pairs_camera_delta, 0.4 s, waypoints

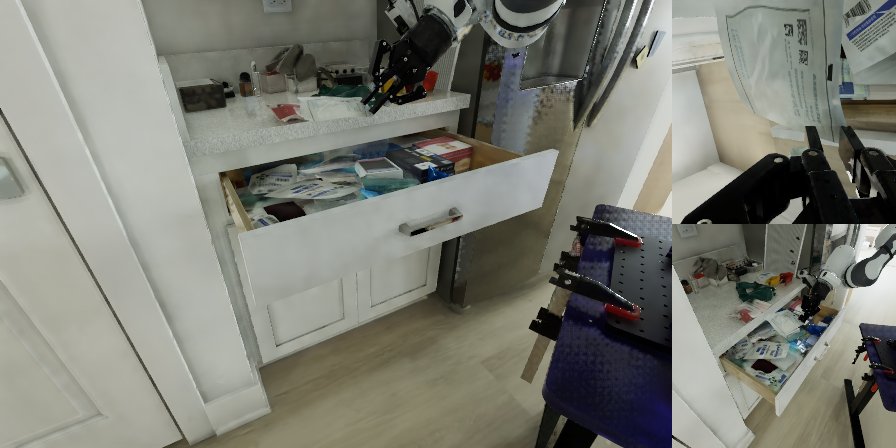R 66 -227 609, -68 70 20, 71 56 44, 19. Camera 194, -6 -86 -51

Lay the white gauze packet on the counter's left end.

position x=-101 y=-39 z=+6 rotation rx=+4.9 ry=+16.5 rz=+13.4 grip=-19
